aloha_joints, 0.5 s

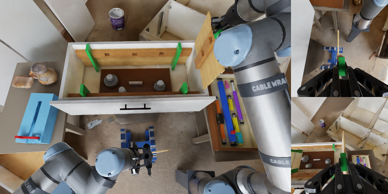R joints -68 -95 -66 -85 83 16, 625 -276 1030, 42 3 -90, 7 -100 0, 21. L joints -125 -58 -134 -68 80 44, 142 20 715, 4 -25 -97, -99 -16 0, 21. Camera 148 6 1476, 37 -1 -93, 4 -100 2
[-2.190, -1.008, -2.337, -1.185, 1.391, 0.763, 0.25, -1.186, -1.651, -1.148, -1.491, 1.444, 0.277, 0.24]

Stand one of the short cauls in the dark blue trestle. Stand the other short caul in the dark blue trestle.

[-2.226, -1.002, -2.398, -1.128, 1.391, 0.761, 0.00, -1.186, -1.651, -1.148, -1.491, 1.444, 0.277, 0.00]
